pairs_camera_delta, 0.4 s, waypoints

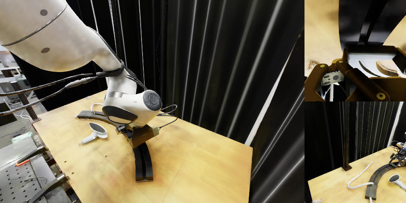R -131 146 640, -39 45 80, -79 28 -54, 72. Camera 480, -3 -87 -49

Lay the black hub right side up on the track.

position x=+9 y=+0 z=+6 rotation rx=+1.7 ry=+0.7 rz=-0.9 grip=-40
